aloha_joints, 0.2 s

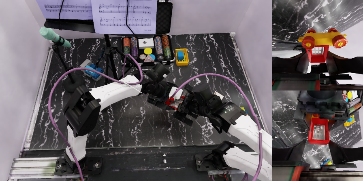R joints 35 49 39 -35 -6 -32, 208 -163 147, 52 47 -71, 84 -44 33, 91. L joints -52 112 88 -37 16 -110, 242 -128 133, 7 -53 -84, 80 -48 37, 64. Camera -176 22 945, 51 2 -86, -2 -100 -4
[-0.899, 1.958, 1.543, -0.653, 0.287, -1.923, 0.70, 0.609, 0.854, 0.674, -0.604, -0.098, -0.560, 0.99]

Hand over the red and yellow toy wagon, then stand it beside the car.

[-0.899, 1.958, 1.543, -0.653, 0.287, -1.923, 0.25, 0.616, 0.882, 0.674, -0.547, -0.065, -0.533, 1.00]
